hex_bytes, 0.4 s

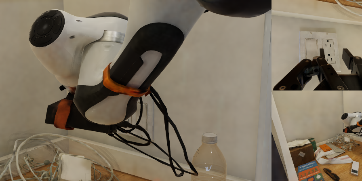R -49 253 960, 27 60 76, -93 -3 36, 38. Camera 428, 0 21 98, 100 0 0

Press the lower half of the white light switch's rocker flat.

7CB81873E7F67FD808003
